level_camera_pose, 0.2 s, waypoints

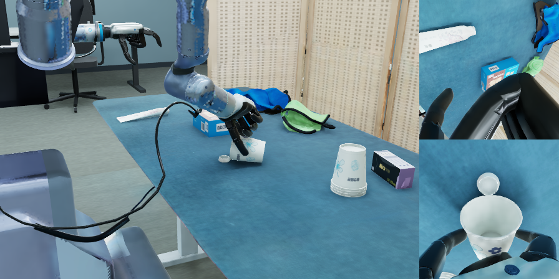R 93 364 1038, 29 96 -4, 18 -1 98, 62, tips 1 91 123, -6 141 145, -19 81 100, -37 87 96, -48 85 69. L -209 193 1478, 60 77 -22, 77 -50 40, 95, tips 4 75 136, 11 155 145, 23 81 93, 34 84 74, 48 88 61. Camera 403, 0 31 95, 100 0 0
R523591509529596496518499598062t500500500i500500500m500500500r500500500l500500500 L448548620560577478577450540095t500500500i500500500m500500500r500500500l500500500

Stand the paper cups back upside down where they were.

R524587508520598502524493597056 L452550613555580476583451529095
